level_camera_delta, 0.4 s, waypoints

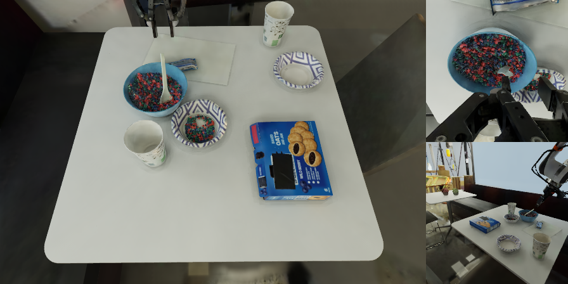R -126 410 515, 1 89 -45, 100 0 2, 39. Camera 580, 0 89 45, 100 0 0

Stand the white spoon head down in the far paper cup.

R495510487498499500501
